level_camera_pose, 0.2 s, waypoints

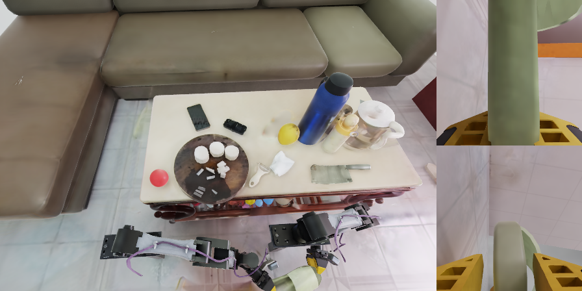R 449 1115 12, -23 7 -97, 14 -99 -10, 35. L 233 1104 -61, 72 19 -67, 10 -98 -17, 16. Camera 1290, 0 85 53, 100 0 0
R612779253477507403514401490035 L558776235572519433510402483016

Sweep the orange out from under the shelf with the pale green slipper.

R611779253478507403515402490034 L558776235572519433510402483000
